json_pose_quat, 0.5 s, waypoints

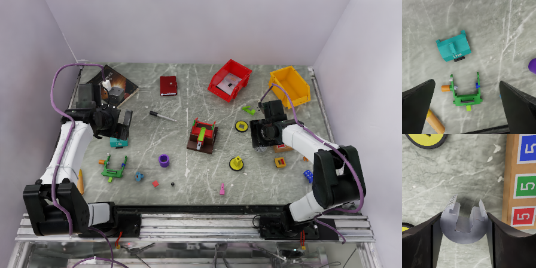R 316 -239 46, 48 7 -88, 15 -99 1, 56. L 295 303 151, 55 -14 -82, -25 -97 0, 90. Camera -200 28 953, 52 -3 -85, 0 -100 3
{"right": {"position": [0.316, -0.239, 0.046], "rotation": [0.015, -0.966, -0.075, -0.248], "gripper": 0.056}, "left": {"position": [0.295, 0.303, 0.151], "rotation": [0.036, 0.948, -0.120, 0.294], "gripper": 0.090}}

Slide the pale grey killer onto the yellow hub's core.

{"right": {"position": [0.261, -0.200, 0.114], "rotation": [0.064, -0.934, -0.246, -0.252], "gripper": 0.014}, "left": {"position": [0.296, 0.303, 0.151], "rotation": [0.036, 0.948, -0.117, 0.293]}}
